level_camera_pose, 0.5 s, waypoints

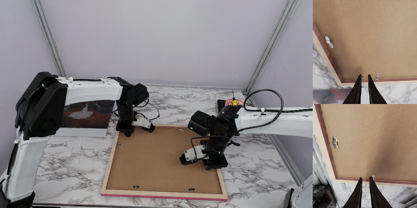R 215 582 338, 1 100 0, -9 0 100, 16. L -93 589 485, 2 100 3, -12 4 -99, 15. Camera 640, 3 65 76, 100 -4 0
R554645334501600500491500600016 L477647371502600503488504401015

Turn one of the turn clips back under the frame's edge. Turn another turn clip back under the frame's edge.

R540646320493600503502497600015 L492646384508599510497510401015
